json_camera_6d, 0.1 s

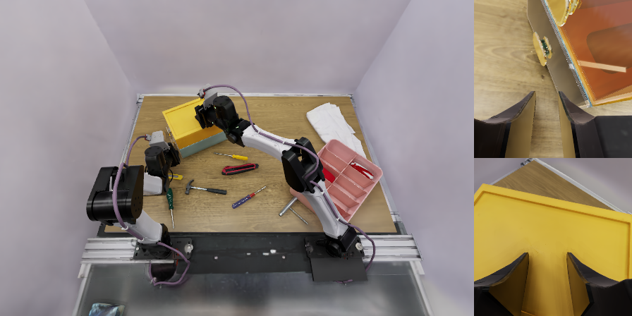R -148 -185 904, -69 -49 54, 71 -61 35, 44. L -276 -26 947, -3 -62 78, 98 -19 -11, 25. Camera 854, 0 -50 -87
{"right": {"position": [-0.148, -0.185, 0.904], "rotation": [-0.156, -0.622, -0.767, 0.711, -0.610, 0.350], "gripper": 0.044}, "left": {"position": [-0.276, -0.026, 0.947], "rotation": [-0.216, -0.759, -0.614, 0.976, -0.191, -0.108], "gripper": 0.025}}

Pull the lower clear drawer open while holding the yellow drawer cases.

{"right": {"position": [-0.148, -0.179, 0.911], "rotation": [-0.173, -0.634, -0.754, 0.711, -0.610, 0.350], "gripper": 0.044}, "left": {"position": [-0.265, -0.044, 0.958], "rotation": [-0.216, -0.734, -0.644, 0.976, -0.187, -0.114], "gripper": 0.024}}
